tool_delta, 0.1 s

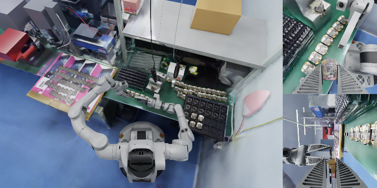R -53 1291 622, -95 0 30, 0 100 0, 25. L -139 1277 651, 40 91 7, 18 -1 -98, 41. Camera 1406, 0 89 46, 100 1 0

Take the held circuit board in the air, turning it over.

R502499501501500500499 L502500500500500500494
